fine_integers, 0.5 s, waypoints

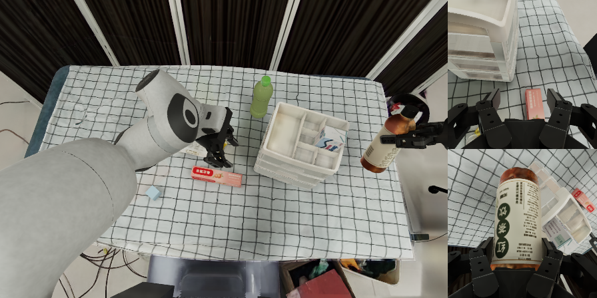R 562 -415 306, 29 49 -82, -54 79 29, 60. L 515 -9 181, -14 -58 -80, -98 17 5, 62. Camera 261 -10 861, 36 3 -93, 10 -99 0
56166,-41453,30559,-6743,25594,5861,6040,51510,-897,18120,16778,-19571,4973,6249

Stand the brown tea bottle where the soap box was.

55350,-45502,16885,-9437,20471,4848,2137,48566,2748,11534,20751,-22750,678,7151
